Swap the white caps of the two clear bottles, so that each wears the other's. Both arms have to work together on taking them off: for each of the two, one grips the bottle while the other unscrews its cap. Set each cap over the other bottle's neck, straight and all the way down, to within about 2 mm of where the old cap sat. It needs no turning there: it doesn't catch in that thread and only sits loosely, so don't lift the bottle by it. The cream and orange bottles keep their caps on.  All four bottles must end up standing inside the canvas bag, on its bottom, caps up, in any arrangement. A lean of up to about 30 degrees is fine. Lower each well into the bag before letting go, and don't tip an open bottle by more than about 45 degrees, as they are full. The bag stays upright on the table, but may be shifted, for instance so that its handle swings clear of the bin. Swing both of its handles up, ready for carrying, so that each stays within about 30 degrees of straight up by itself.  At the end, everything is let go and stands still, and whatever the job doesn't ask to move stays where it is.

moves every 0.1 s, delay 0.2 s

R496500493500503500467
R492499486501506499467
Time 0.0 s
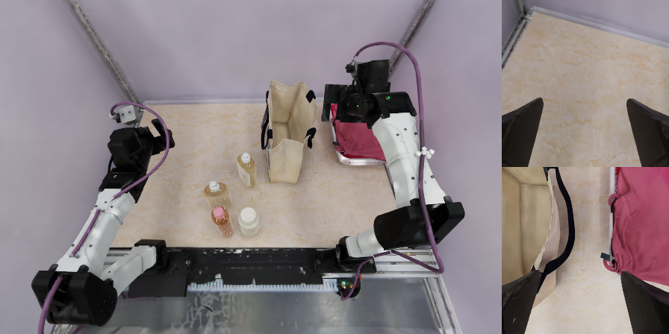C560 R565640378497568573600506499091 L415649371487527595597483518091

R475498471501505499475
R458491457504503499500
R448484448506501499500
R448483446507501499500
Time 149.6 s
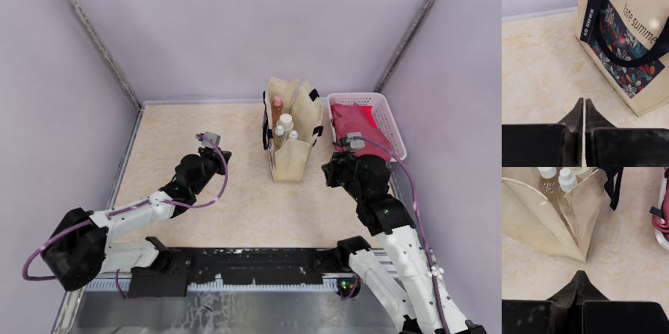C560 R555661344474532591596514523000 L482668363548515586587486454000

R479532552526484508500 L551517496504503494500
R479553544511486507500 L536502501505501494500
R481563534501488507500 L526494503506500493500
R481538519504489506500 L512489503505498494500
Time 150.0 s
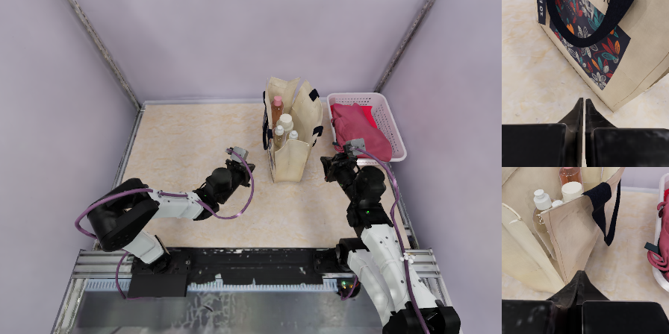C560 R554669357467514594594513531000 L500681359555517582583486447000

R482501509510490506500 L505489504504497495500
R482463504519491506500 L502488503503497496500
R483458504519492505500 L501489503503498496500
R484473499512493505500 L501491502502498497500
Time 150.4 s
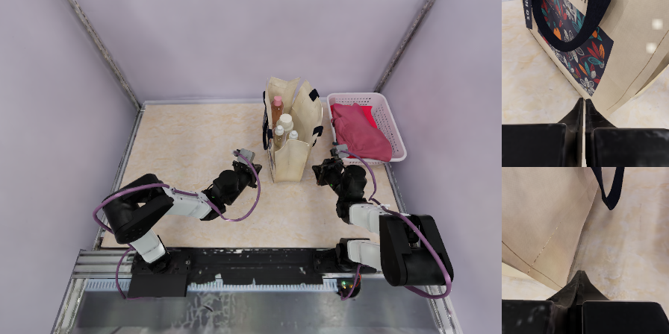C560 R553688361465524590593518531000 L503681359556514582583485446000

R485481497508493505500 L501492502502498497500
R487486496506494504500 L501494501
R490491496504495503500 L501495501
R493497497502497501500 L500497501
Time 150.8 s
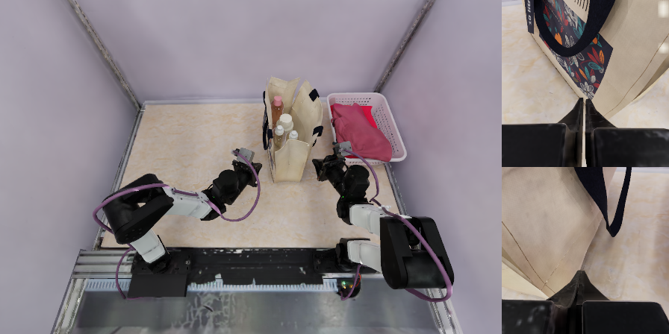C560 R552681363462513592592517535000 L503679359555512583583484447000

R496500498
R498502499
R500503500
R501503500
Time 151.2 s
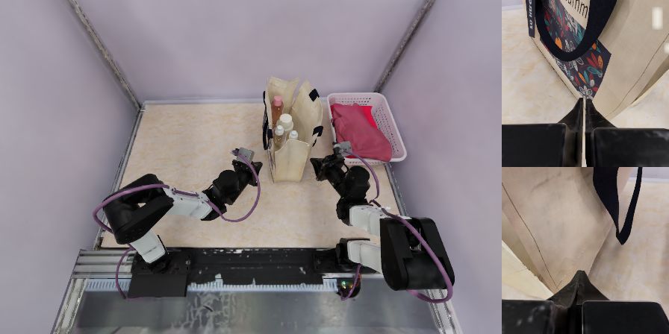C560 R550678362458509590590518540000 L503678360554510583584483448000

R501503500
R502503500
R502502500
R502502500
R502502501
R501502500
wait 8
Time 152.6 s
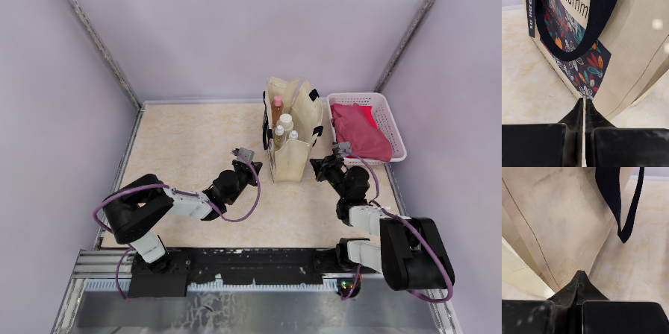C560 R550679362458510590590518540000 L503678360554510583584483448000

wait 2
R499497508501498500500 L505503505499499501500
R498496515501496500500 L510505511499498502500
R500495524501496500500 L517507516
R502489533503497500500 L520511517499499502500
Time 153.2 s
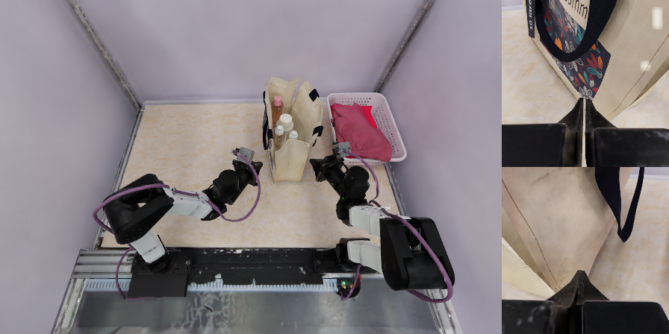C560 R550680362458511590590519540000 L504678360554510583584483448000

R503484535505498500500 L518512518499499503500
R502484533506498500500 L515510518
R500485530506498500500 L509506519
R500486528506498500500 L505505519
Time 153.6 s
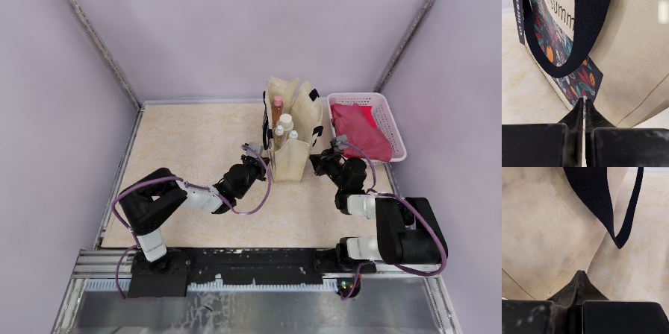C560 R550682369457515589590521540000 L511679366554511583584483448000

R500487528505498500500 L500506522
R500487528505498500500 L499507523500500504500
R500487528505499500500 L496506521501500506500
R499489527505499500500 L491506519502500509500
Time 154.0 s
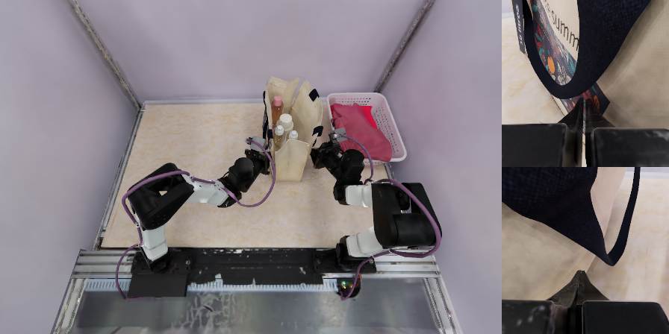C560 R550682376457515589589521540000 L513679372552510585585483450000

R494490522505498498500 L480502521502497510500
R491491519505496497500 L470499525502493510500
R501487519507498495500 L459492529502488508500
R510486518507500493500 L452482531502484506500
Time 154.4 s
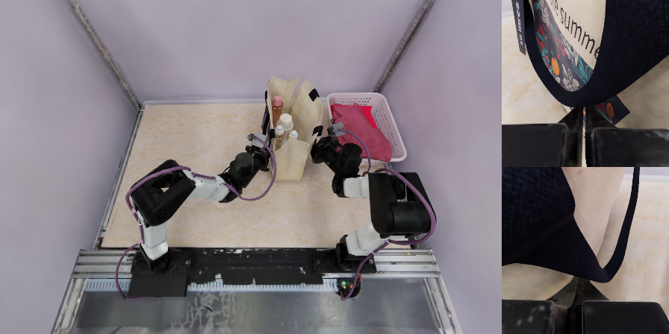C560 R549682381456516589589521540000 L512682376553515584585488449000

R523489517504505494500 L451466524503484504500
R534491517502509494500 L454453515503484502500
R544484517500513496500 L461445505503487502500
R548476518500515497500 L466448498502489503500
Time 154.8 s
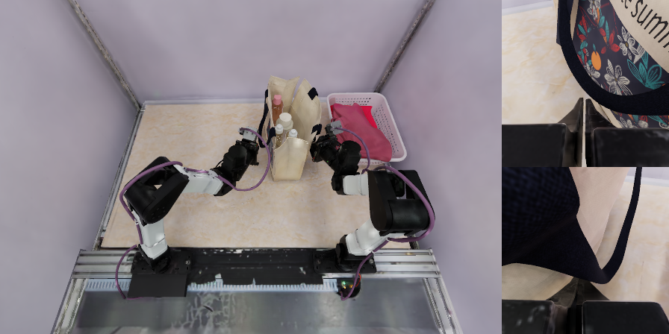C560 R550683383456517588590516541000 L499682384540520589592493460000

R545460515502515497500 L471452495500491504500
R542448512504515497500 L475454495499492504500
R536439508505513497500 L484452496499493504500
R532434507506512497500 L492449497500494503500
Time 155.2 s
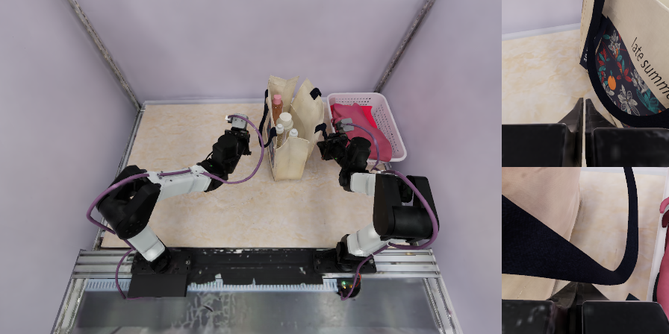C560 R562681384468524591594517529000 L491663384531517593595493469000

R530423510509512497500 L503451497500495503500
R527413512513511496500 L511454496500495502500
R521405516516511495500 L523458493500497502500
R516402516517511495500 L530463493500498502500
